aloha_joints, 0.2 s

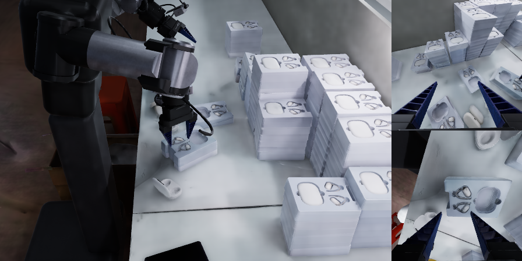R joints -87 -34 96 -106 -72 70 -115, 276 -56 100, -2 -2 -100, 84 53 -3, 73. L joints 24 35 27 -143 56 59 97, 343 312 269, 79 -23 -57, -28 -96 -1, 103. Camera 266 -1056 935, 5 78 -62, 100 -7 0
[0.424, 0.615, 0.469, -2.500, 0.974, 1.035, 1.702, 1.00, -1.519, -0.591, 1.680, -1.858, -1.263, 1.216, -2.002, 0.70]

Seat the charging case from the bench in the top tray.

[0.424, 0.615, 0.469, -2.500, 0.974, 1.035, 1.702, 1.00, -1.530, -0.604, 1.676, -1.866, -1.279, 1.225, -2.013, 0.69]
